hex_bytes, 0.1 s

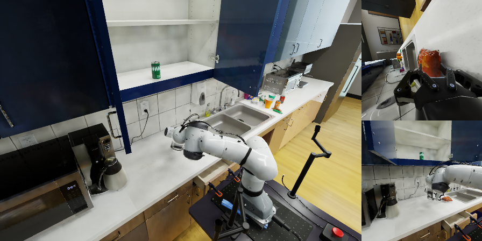R 155 930 1229, 79 48 38, -44 88 -21, 63. Camera 994, 0 52 86, 100 0 0

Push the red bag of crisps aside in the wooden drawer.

800800800800800800470
